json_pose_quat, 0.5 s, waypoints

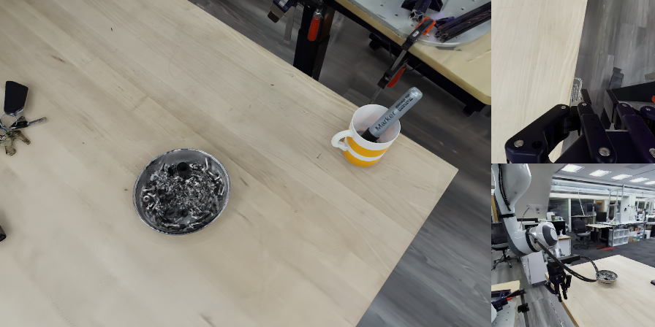R 343 -43 79, 10 -43 -90, -96 -27 2, 23. Camera 759 337 548, -30 -35 -89, -75 66 -1
{"arm": {"position": [0.343, -0.043, 0.079], "rotation": [0.143, 0.779, -0.585, 0.174], "gripper": 0.023}}

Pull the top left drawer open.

{"arm": {"position": [0.315, -0.048, -0.083], "rotation": [-0.045, 0.731, -0.590, 0.341], "gripper": 0.024}}
